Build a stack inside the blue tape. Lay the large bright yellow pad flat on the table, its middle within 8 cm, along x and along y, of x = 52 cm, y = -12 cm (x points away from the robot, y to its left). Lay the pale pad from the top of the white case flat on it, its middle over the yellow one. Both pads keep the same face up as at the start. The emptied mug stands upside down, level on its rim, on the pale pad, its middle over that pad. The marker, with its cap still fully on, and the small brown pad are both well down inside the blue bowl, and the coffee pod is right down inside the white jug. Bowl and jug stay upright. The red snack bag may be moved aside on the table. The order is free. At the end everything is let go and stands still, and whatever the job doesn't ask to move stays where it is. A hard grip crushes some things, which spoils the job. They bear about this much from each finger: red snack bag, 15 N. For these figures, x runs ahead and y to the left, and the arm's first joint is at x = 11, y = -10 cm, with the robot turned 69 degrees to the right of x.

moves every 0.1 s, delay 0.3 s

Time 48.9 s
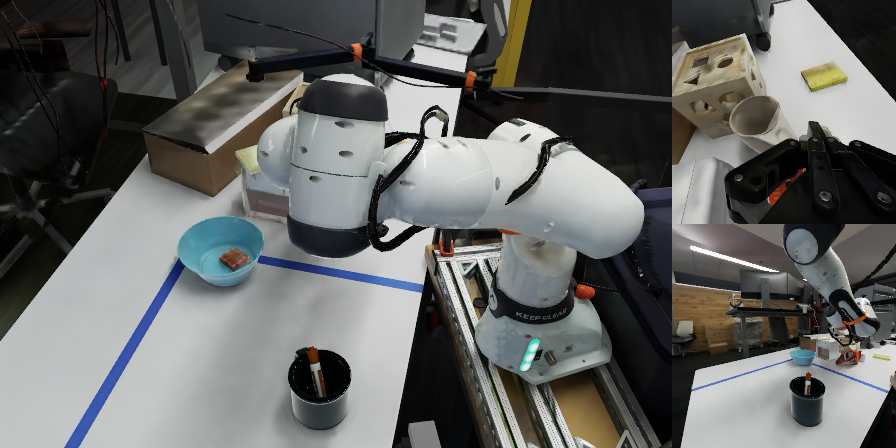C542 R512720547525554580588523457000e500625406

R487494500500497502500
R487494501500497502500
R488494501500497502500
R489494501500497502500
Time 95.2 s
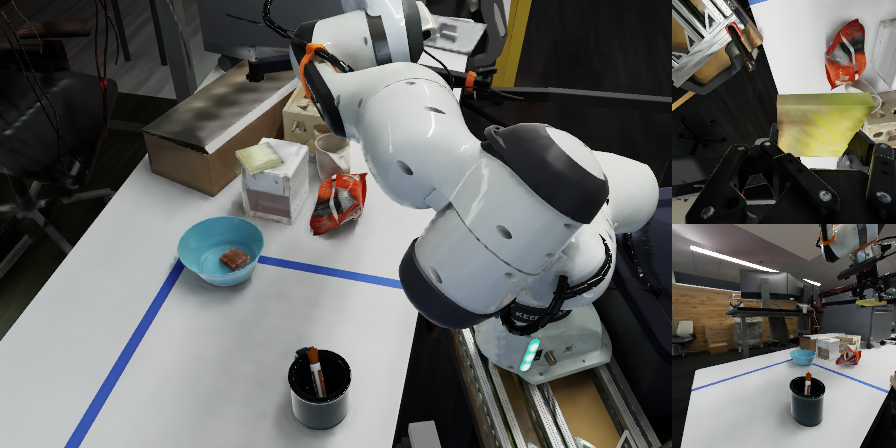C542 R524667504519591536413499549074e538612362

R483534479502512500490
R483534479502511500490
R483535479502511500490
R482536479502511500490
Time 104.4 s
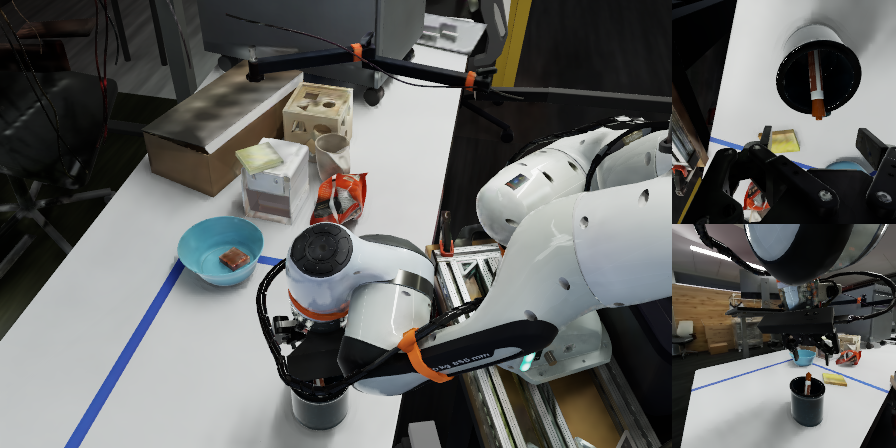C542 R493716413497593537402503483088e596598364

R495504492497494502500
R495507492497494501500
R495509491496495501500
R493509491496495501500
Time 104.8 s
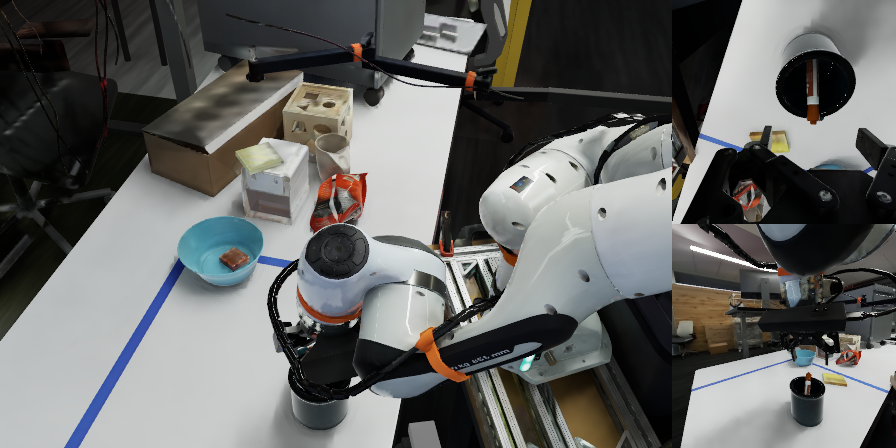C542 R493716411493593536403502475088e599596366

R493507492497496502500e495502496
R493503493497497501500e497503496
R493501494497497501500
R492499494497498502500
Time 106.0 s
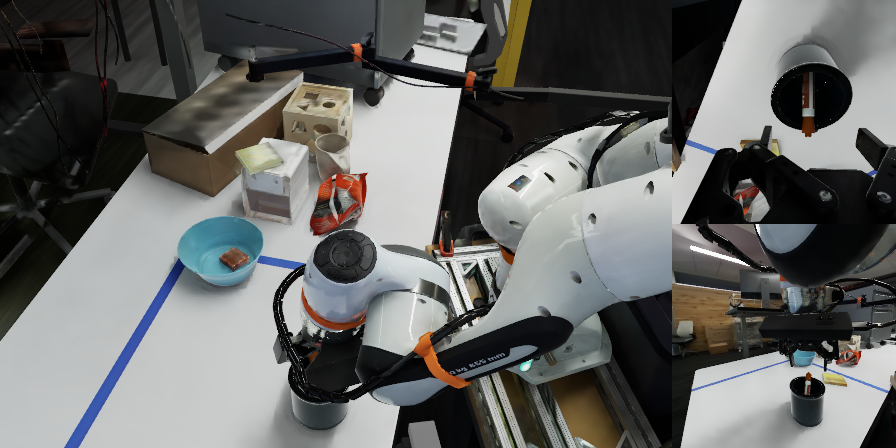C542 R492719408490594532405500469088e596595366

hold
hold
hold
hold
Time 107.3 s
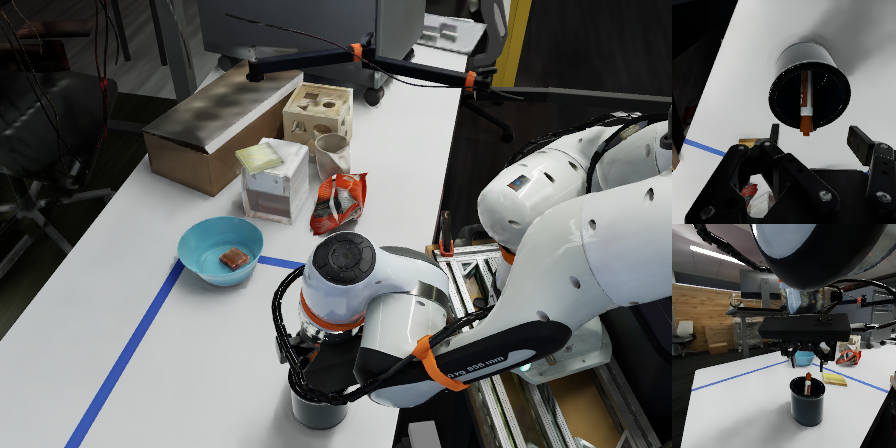C542 R492720409489594533405500469069e596596365

R497507500499500500487
R497508500
R497508499e490500498
R498510499e489500497
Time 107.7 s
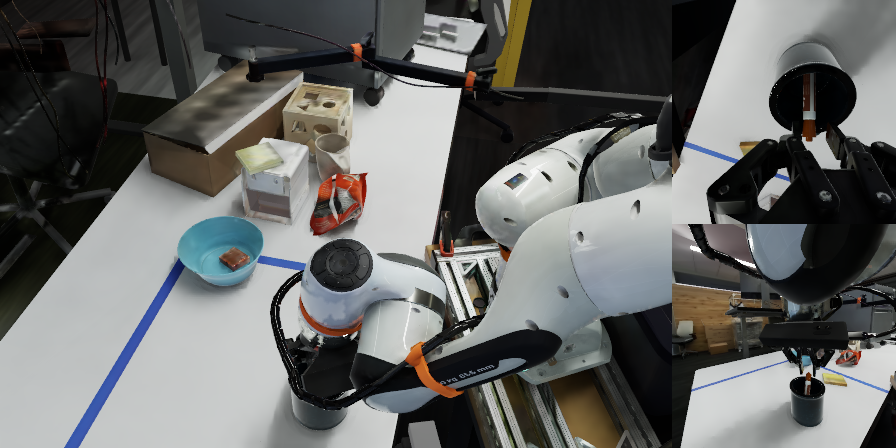C542 R492722410490594534405501470032e593597364

R498510500
R497509501
R497509501
R497506500
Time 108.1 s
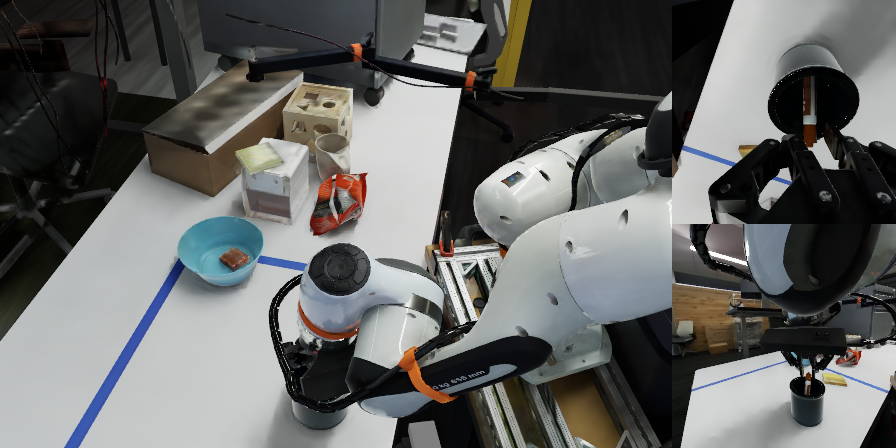C542 R492725410490594533405501470031e591598362

R497507500
R497507500
R497508501
R497509501
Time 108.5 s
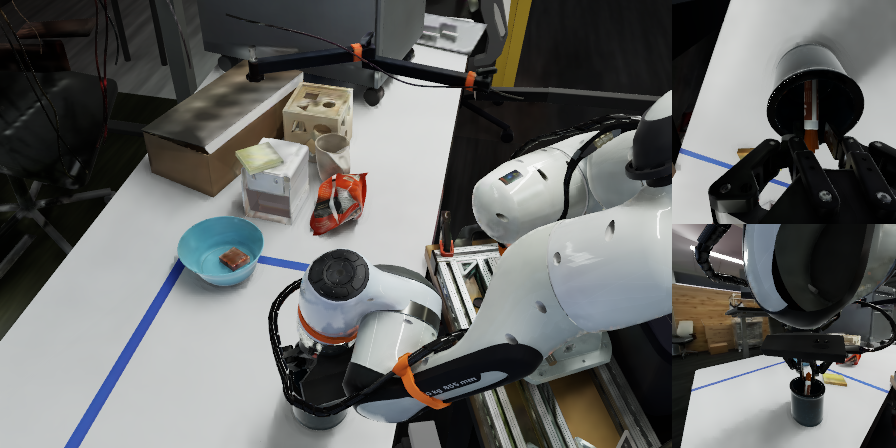C542 R491728410491594533405501470031e588599361

R497509501
R498509500499500501500
R498507500
R498507500
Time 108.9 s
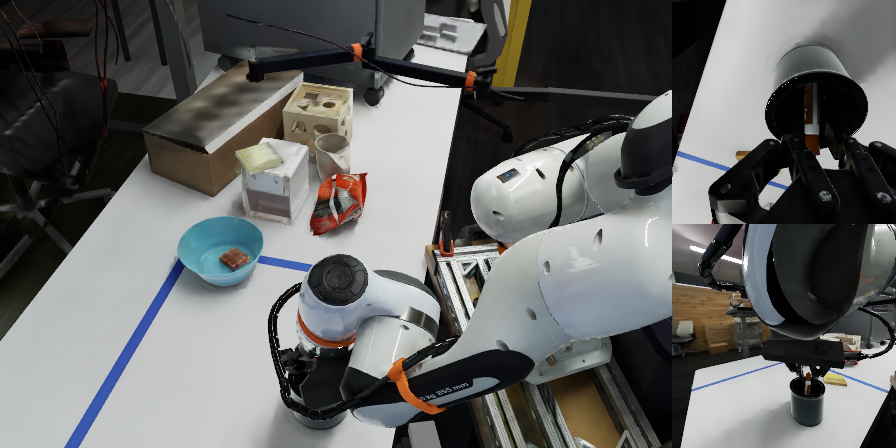C542 R491730411490594533405501470031e586600360

R498507500
R497508500
R497508500
R497508501
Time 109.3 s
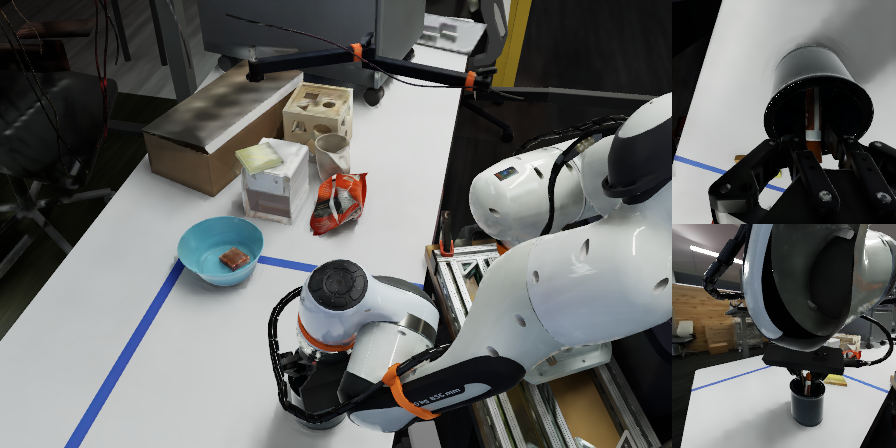C542 R491733411490594533404501471031e583601359

R497508501
R497506501e493504497
R497503501e496503498
R497500501
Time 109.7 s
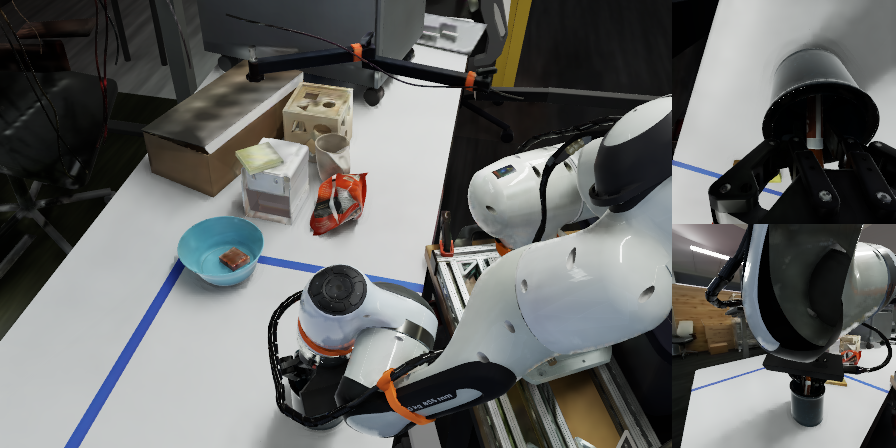C542 R491736411491594533404501471031e581602358

R497499501
R498499501
R498499501
R498499501
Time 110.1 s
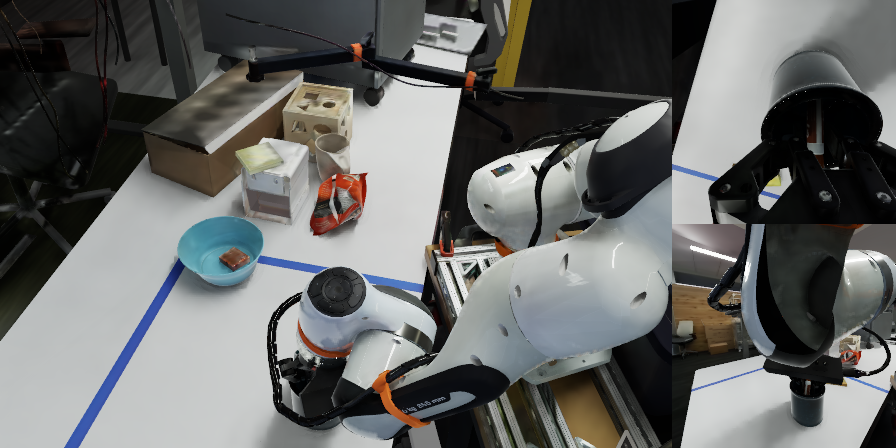C542 R491737411491594532404500471031e579602358

hold
hold
hold
hold
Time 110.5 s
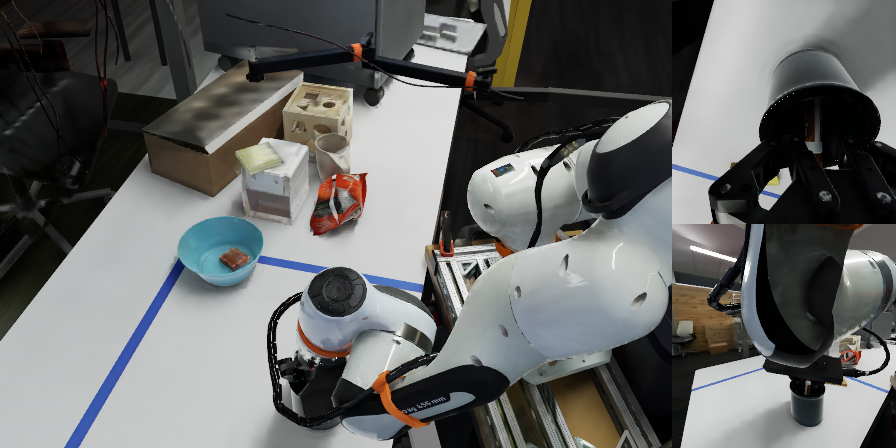C542 R490737412490594532405500470031e579602358

R500500500500500500469
R501500500500500500469
R501500500500500500473
R501500500500500500482
R501500500500500500483
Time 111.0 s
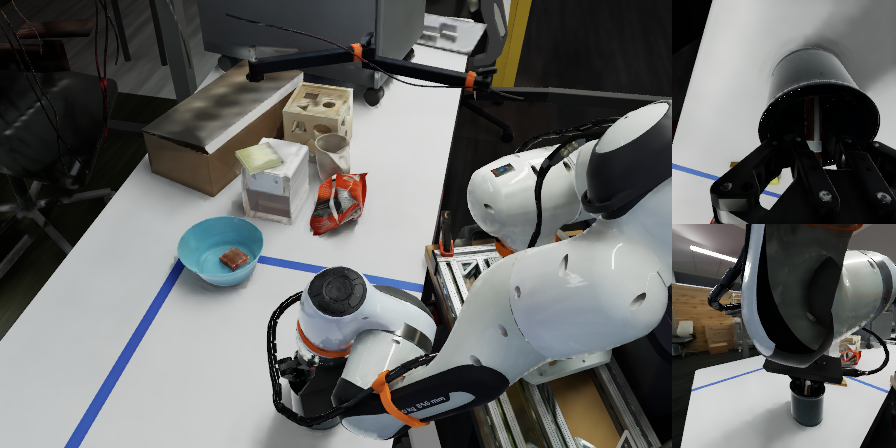C542 R490737412490594533405500470022e579602358

R501500500500500500483
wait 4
R500486503
R499472506
R499459508
R503453507
R507452506499502497490
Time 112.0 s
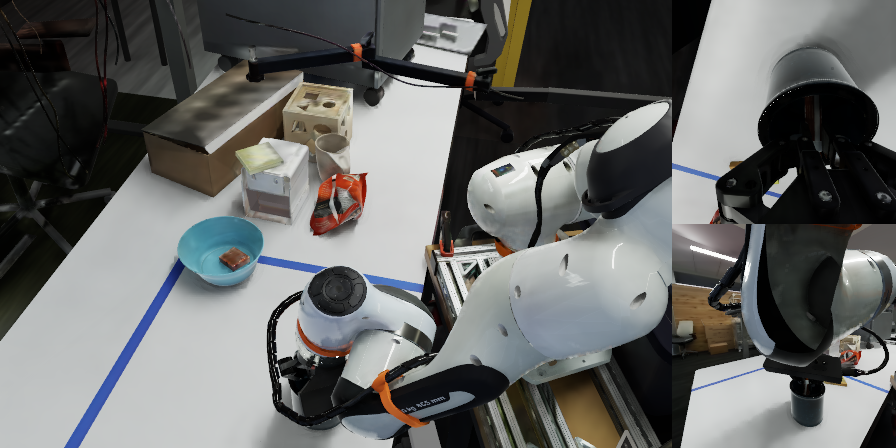C542 R489735412489594533405499470017e580602358

R509454506499502497490
R504460513498500494490
R498465521498498491490
R490477530497494487490
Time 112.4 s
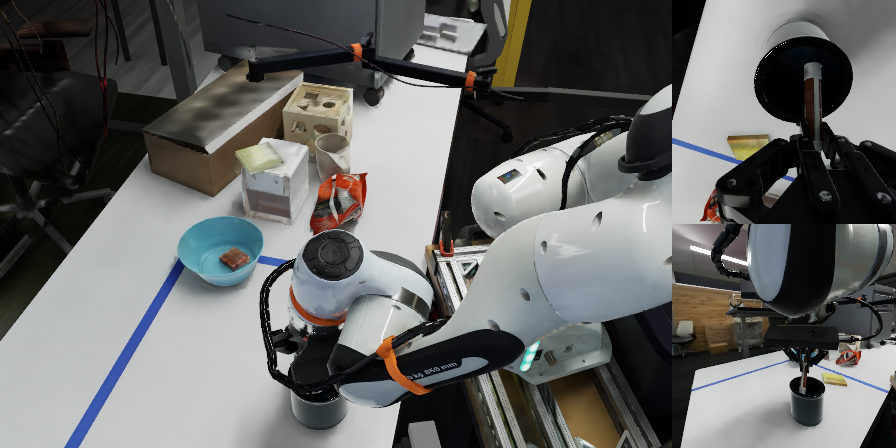C542 R486722415487594533405498468017e587598361

R483485534495491485490e446474516
R478494535492489483490e429469524
R474500532489489482490
R472503529487488482490
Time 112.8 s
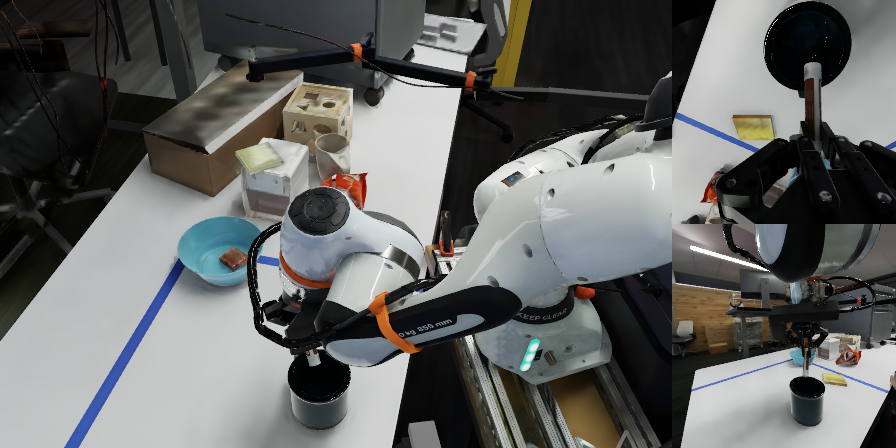C542 R485712422491594532407503464017e587595365

R471506525486488482490
R471507523485487483490
R471507522485487484490
R471506523485486484490
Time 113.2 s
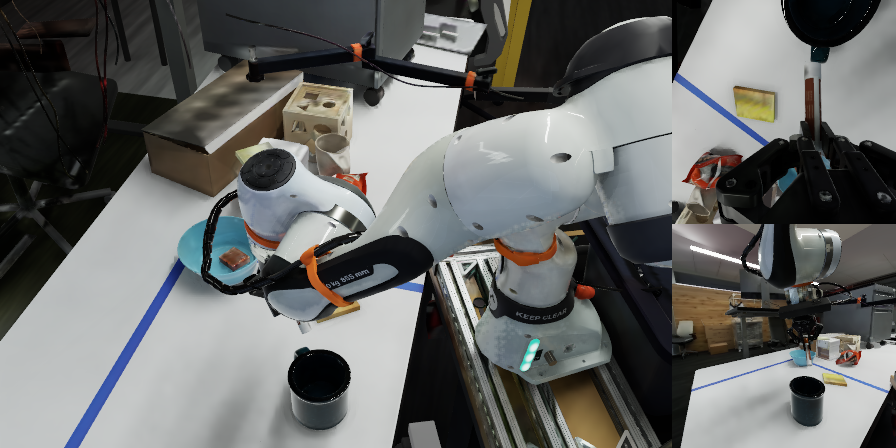C542 R478712436502596528413515453017e567590369

R471505524485486484490
R471504526486486484490e442500550
R471503528486486485490e445507547
R472503529486486485490
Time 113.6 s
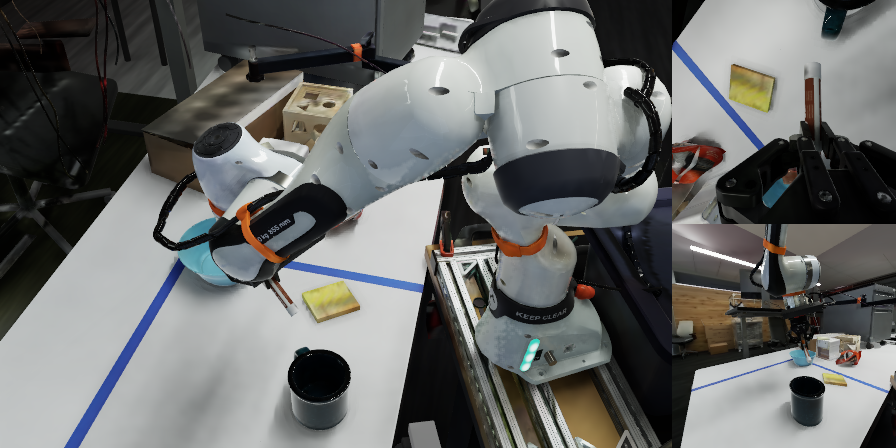C542 R469715446513597518423521440017e545586381

R473503529486486485490
R475504532488486484490
R476507535489486483490
R477510536490486483490
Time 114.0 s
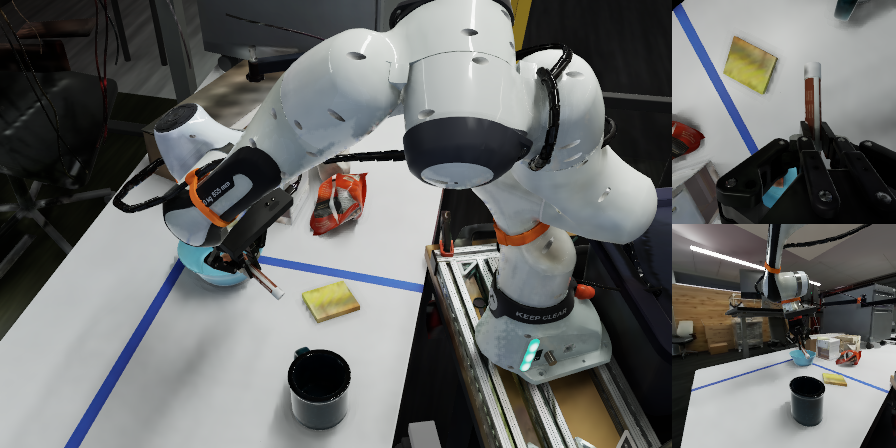C542 R460718455522597507435520426017e528589394

R478513538490486483490
R478515539491485483490
R478516539491485484490
R478518539491485486490
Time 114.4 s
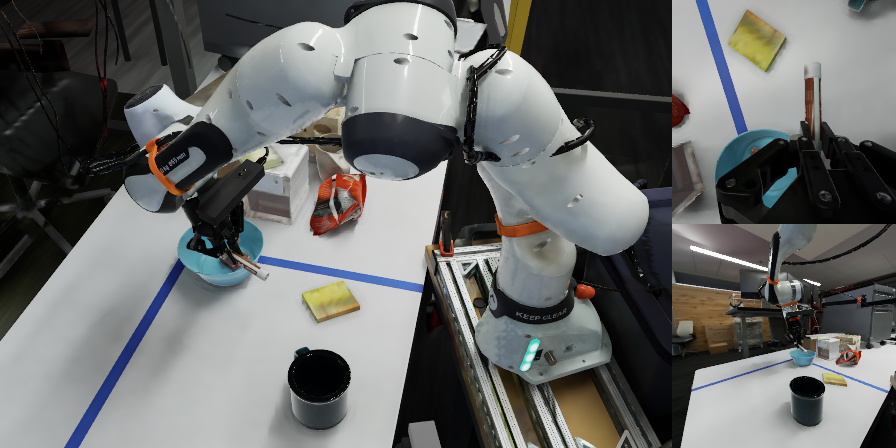C542 R451720465531595496448513416017e515596406

R479518539492486487490
R481521538492486488490
R482522537493486489490
R489517526496490490490
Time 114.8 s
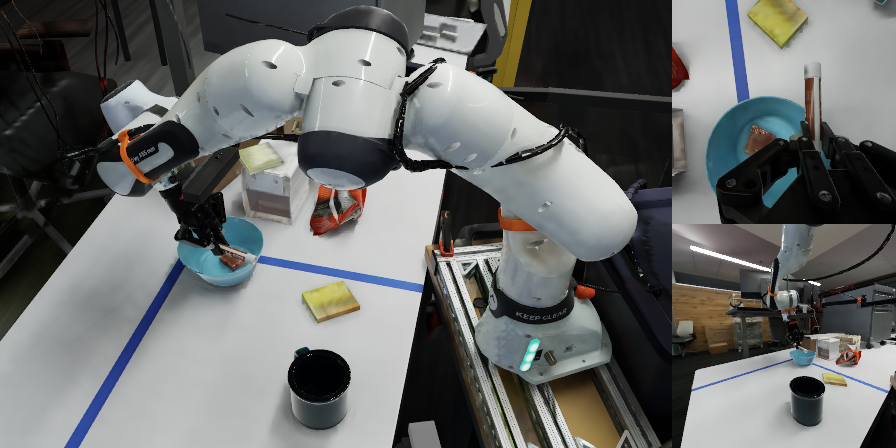C542 R443725475539592490462506408017e504609418

R494521519498493491490
R498523511500494492490
R500524507500495492490
R503522504501497492490
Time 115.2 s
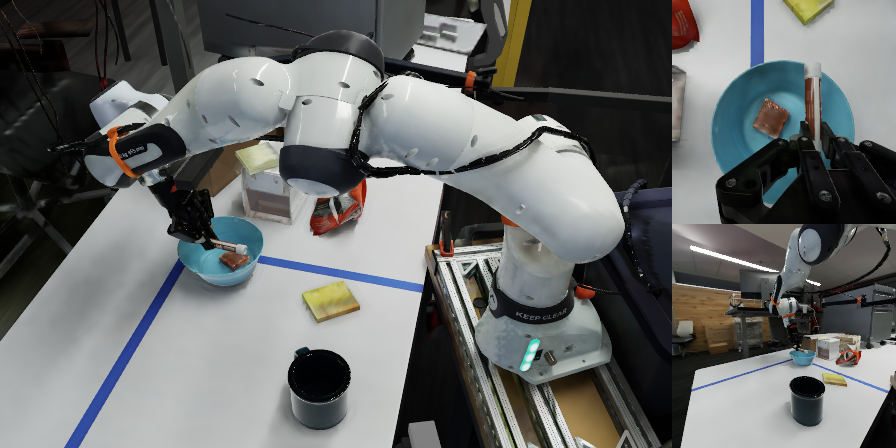C542 R437731485542589486472498404017e498622431

R505519503501498493490
R506515502502499493490
R506511500502499494490
R506510500501500494490
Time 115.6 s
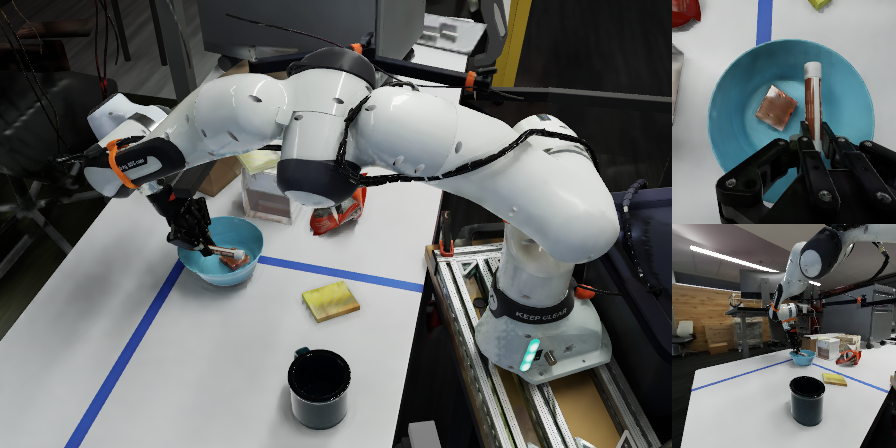C542 R435738487544589486476497403017e496630435

R506509499501500495490
R506510500501500495490
R506510500502500495490
R505508500502500495490
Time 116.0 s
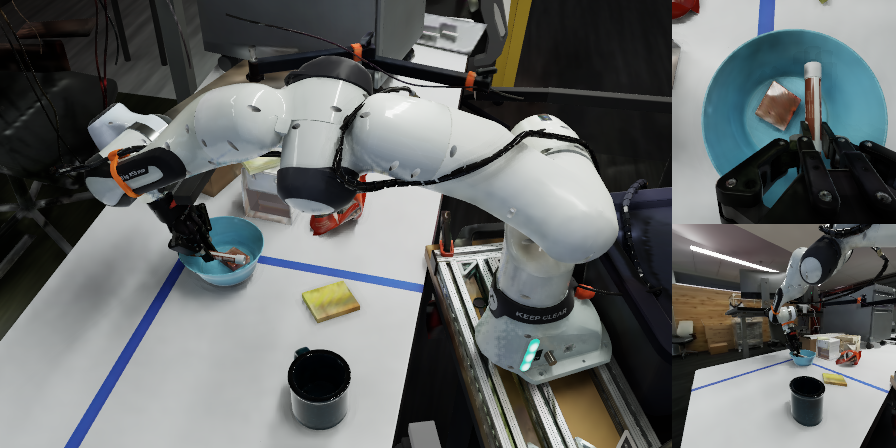C542 R435742488545588487477498403017e496633436

R505506500502501495490
R504504500502501496490
R504502500502501496490
R504502499501501496490
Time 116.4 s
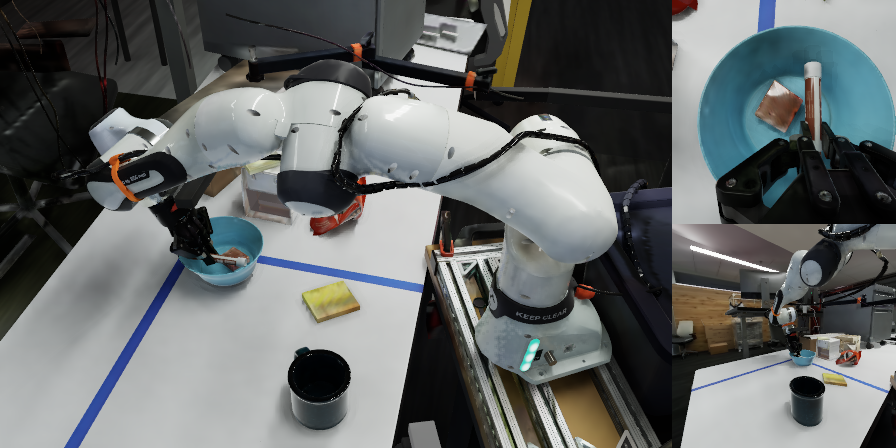C542 R435744488546588487477498403017e495635436

R504502499501501496490
R505502499501501496490
R505501499502501496490
R504499500502501497490
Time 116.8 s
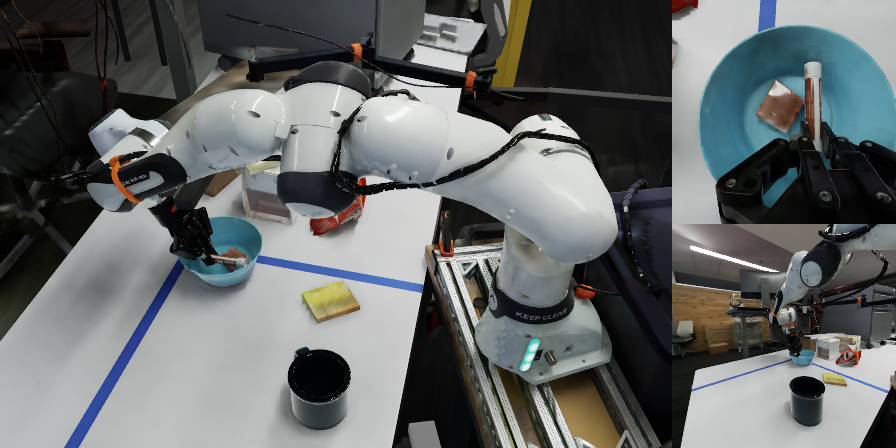C542 R435745488546588487478498403017e495636437

R503498501
R502497502
R502497502
R501498502
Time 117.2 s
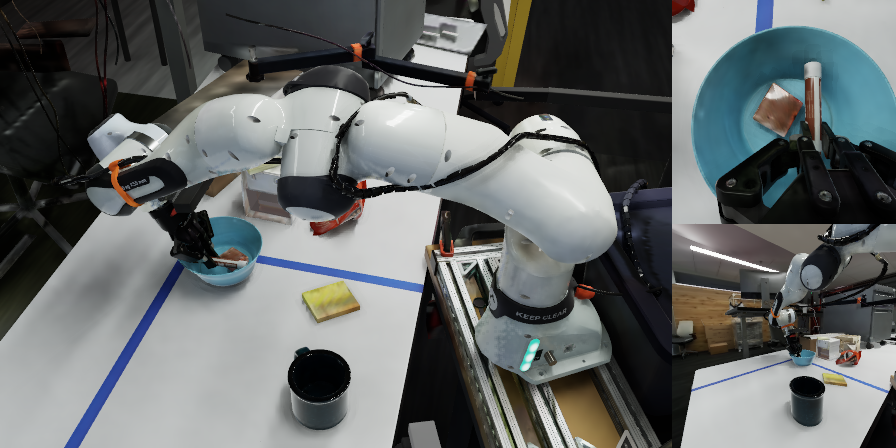C542 R436746487548587487476499403017e495637437

R501498501
hold
hold
hold
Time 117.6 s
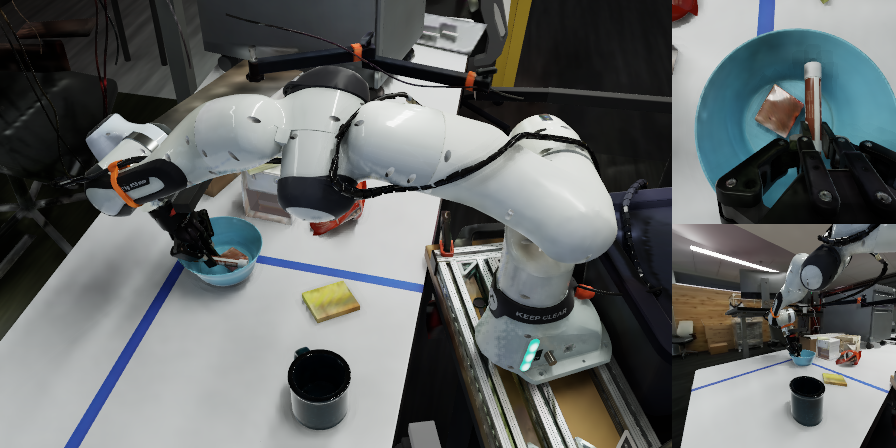C542 R436745488549586488476500403017e495638437

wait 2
R501499499499500500514
R501499499499500500514
R500499499499500500514
R500500500500500500505
hold
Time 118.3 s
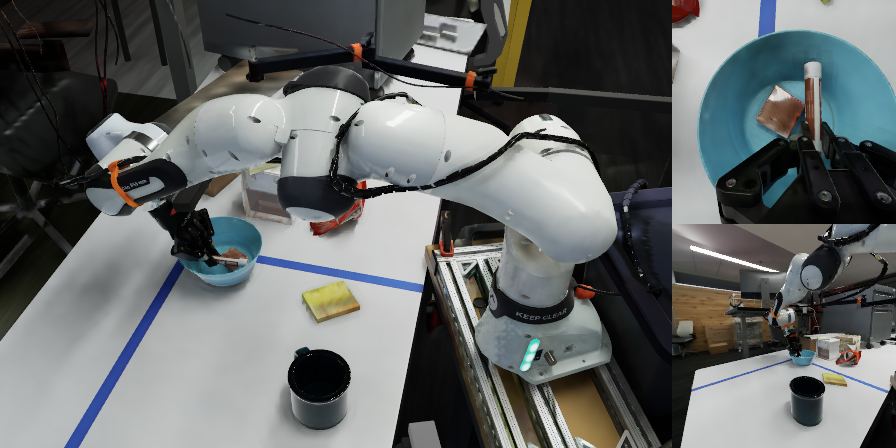C542 R437745488549586488476500403021e495637437

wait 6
R496485501
R493471501
R491458503500499500500
R491451504
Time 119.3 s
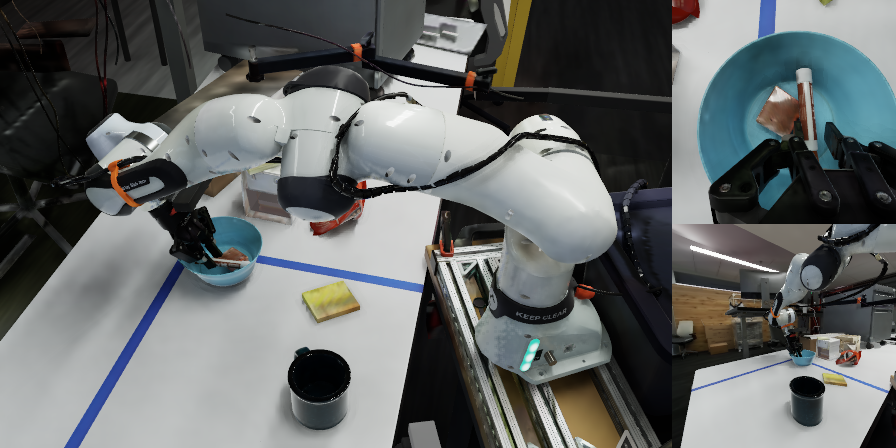C542 R437745488550586488476500403030e495637437

R496452512500494500500
R501457521500489500500
R506463528500484499500
R509468532500482498500
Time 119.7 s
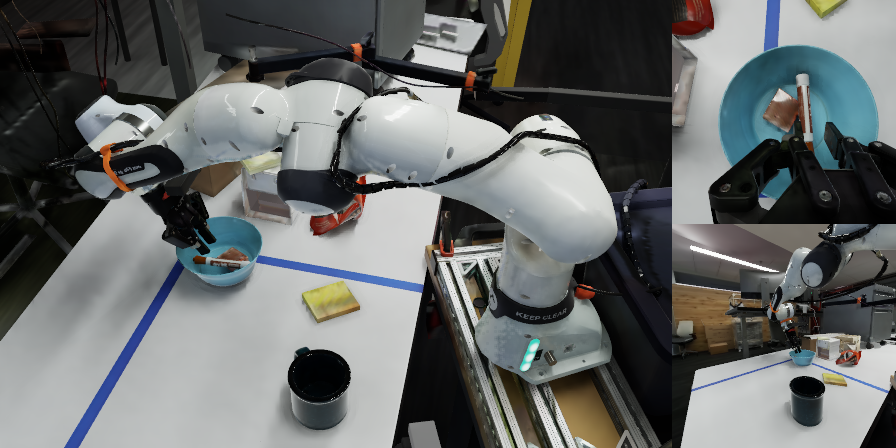C542 R434734489550586490478501403030e496634438

R511470533500480497500
R512471534500480496500
R512472534499479495500
R512472534499479495500
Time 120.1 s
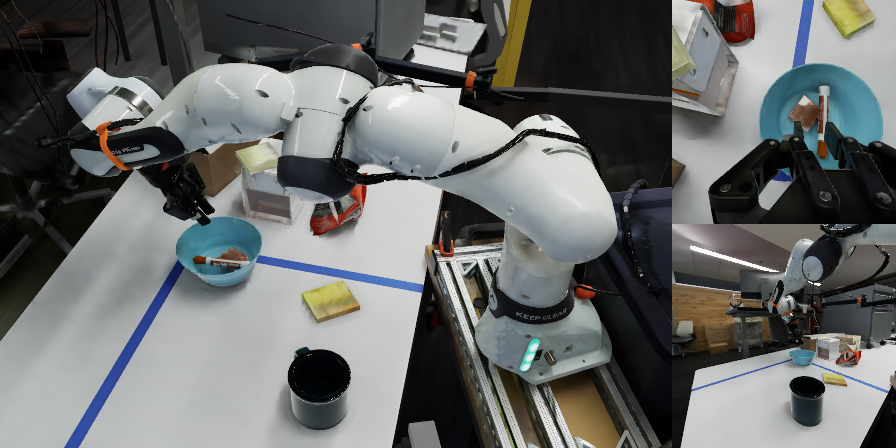C542 R435722498552586499492504400030e497630438

R512473534499479495500
R512473535499479495500
R511474536499478494500
R511476536499478494500
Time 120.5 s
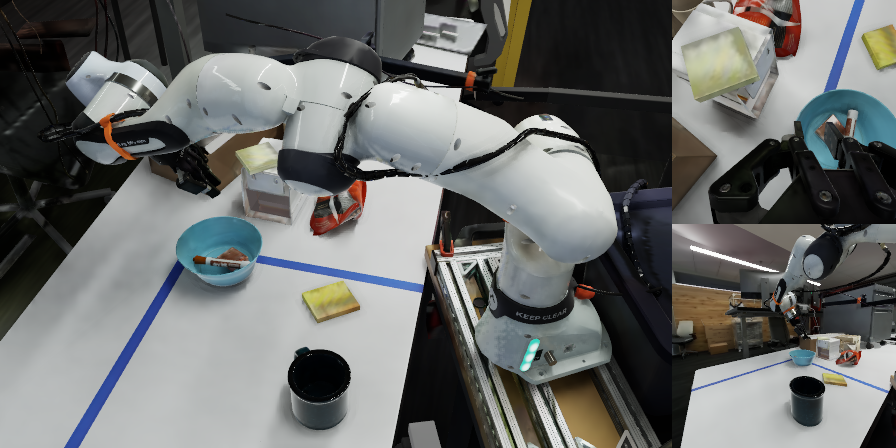C542 R439713510555583511512505401030e497627439

R510480534499480494500
R509484529499482495500
R507488524498485496500
R505493516498488497500e504487497
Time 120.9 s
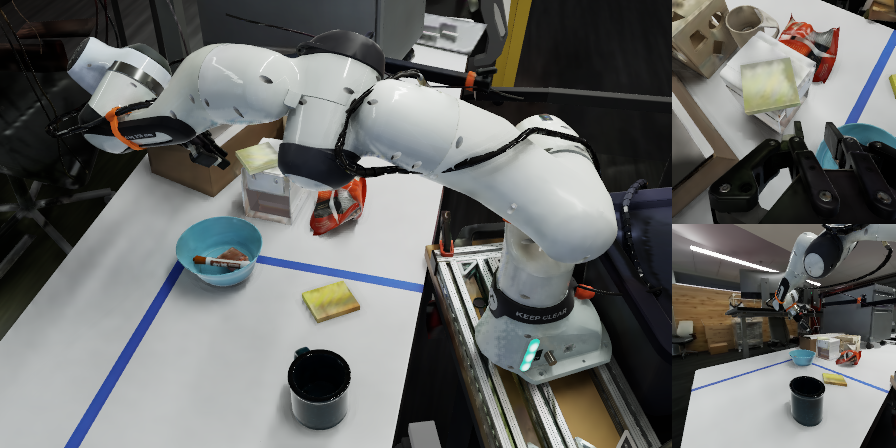C542 R443704522559578522531504405030e498626439

R505500511498491499500
R505506507498493500500
R505510505497494501500
R505511503497495501500
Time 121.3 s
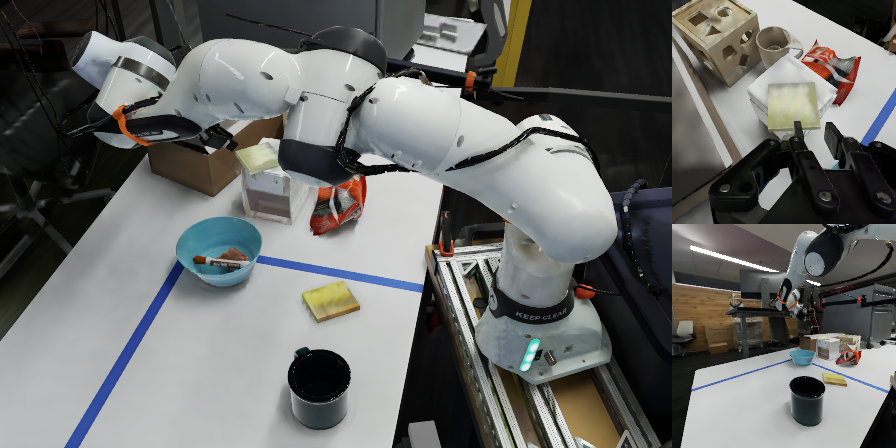C542 R446700530560574530542502409030e498624440

R504510502497495501500
R504509501497495502500
R503509501497495502500
R503508500497496502500
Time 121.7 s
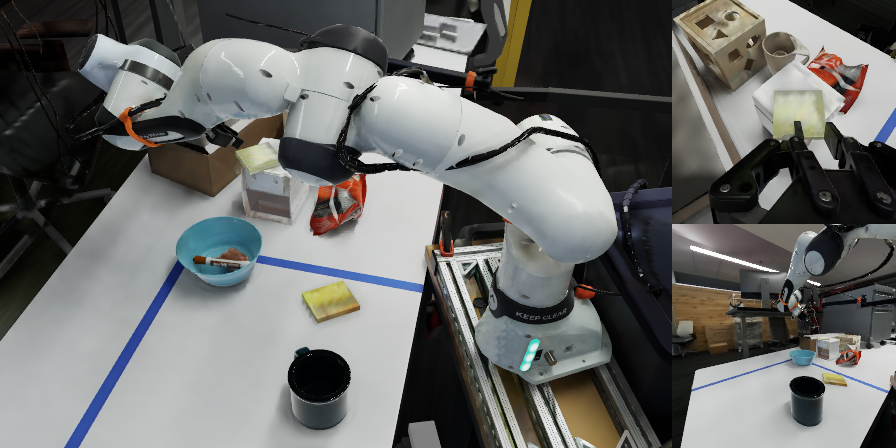C542 R448701533561573532545502411030e498624440

R501506498497496502500
R499505497497496502500
R498504496497496502500
R497503496498496502500
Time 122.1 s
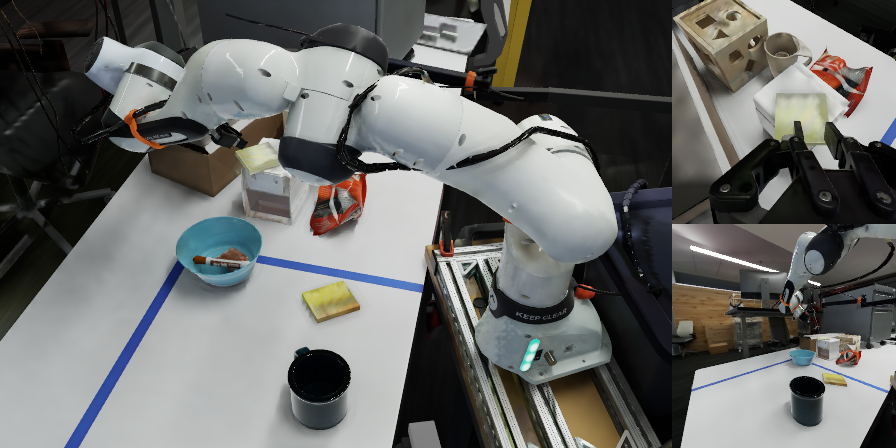C542 R450702534561572532546501411030e499623439

R497503496498496502500
R499503496498497502500
R500502497
R501501498
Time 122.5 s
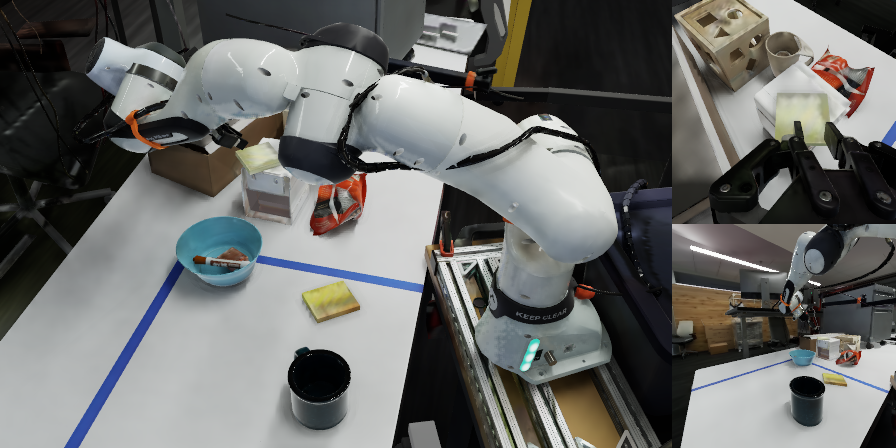C542 R449703534560573533547501412030e499623439

hold
hold
hold
hold
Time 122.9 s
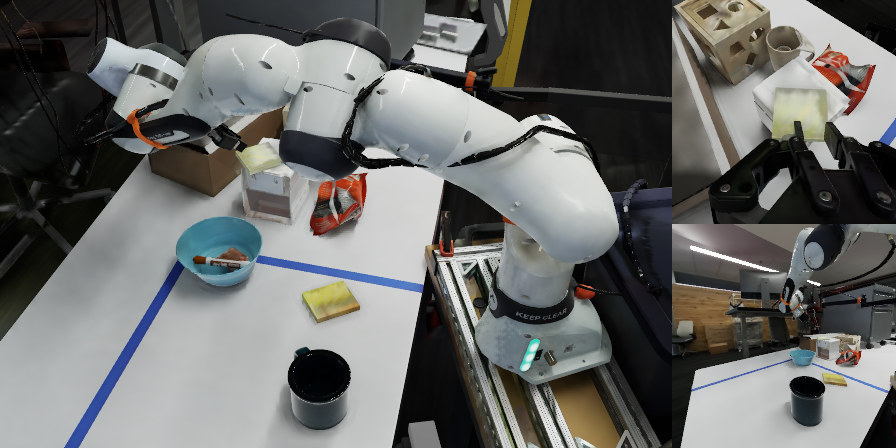C542 R449703533558574533549500413030e499621438

hold
R501502503500501500540
R503505504500501500540
R504507506500501500540
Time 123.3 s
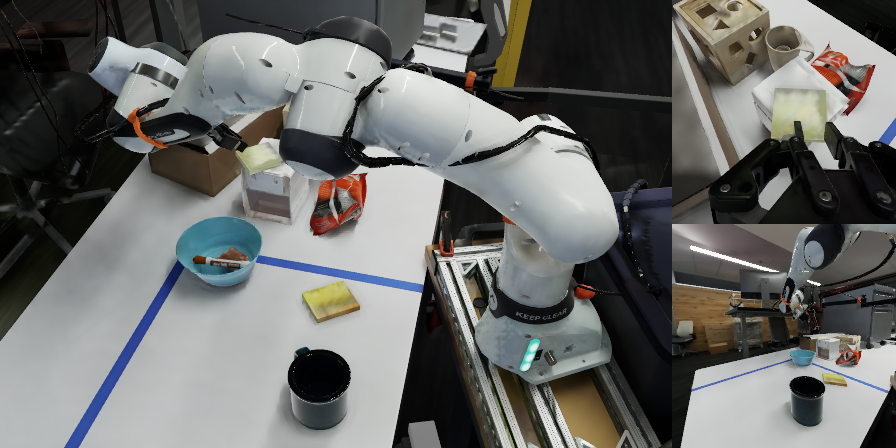C542 R449703533558575533549500413030e499620438

R505508507500501500540
R505509508500501500535
R505509508500501500526
R504509507500501500516
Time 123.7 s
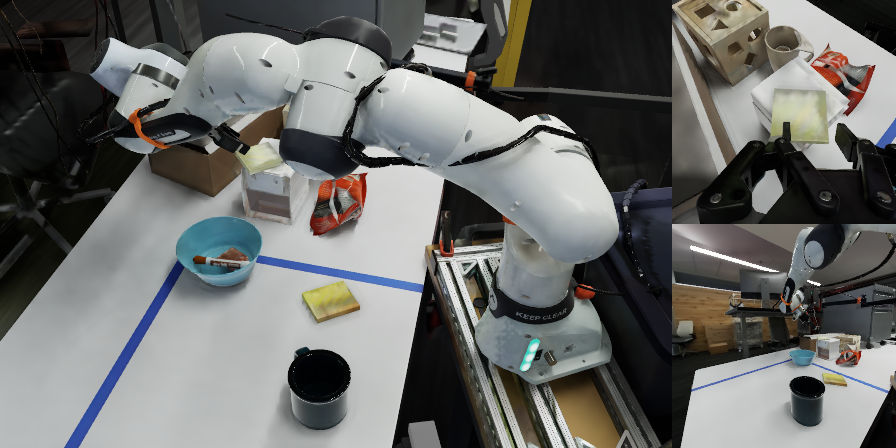C542 R450704533558574532549500413057e499620438

R504509507500501500507
R504510508
R504511508
R504511508
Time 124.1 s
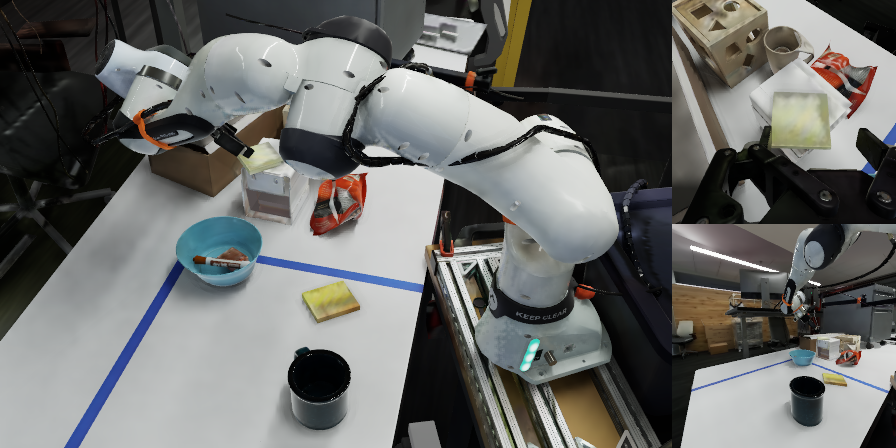C542 R452706535559574532548499412089e499620438

R505511508
R505511509501501500500
R504510508
R504510508
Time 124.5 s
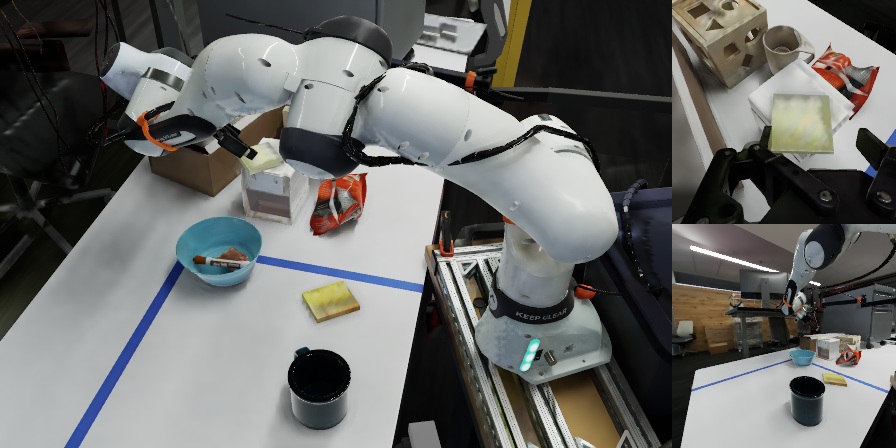C542 R454708536559574532548499412089e499620438

R504511508
R504512509
R505512509
R505512509
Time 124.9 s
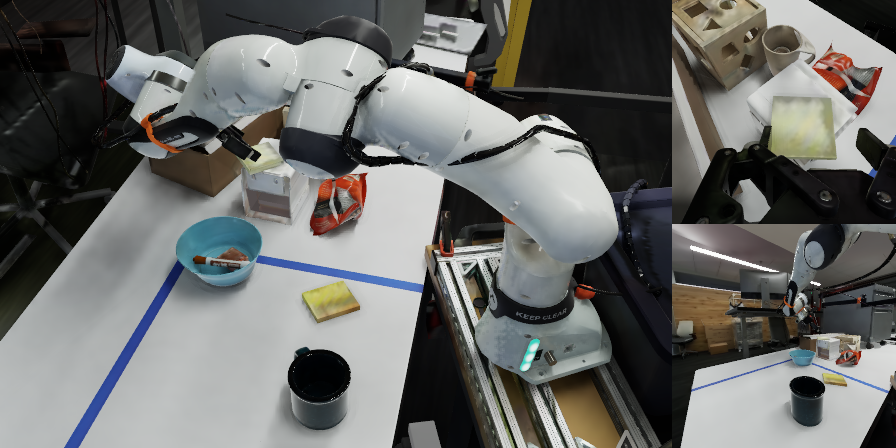C542 R455709536559574532548499412089e499620438

R505512509
R504511509
R504511509
R504511509
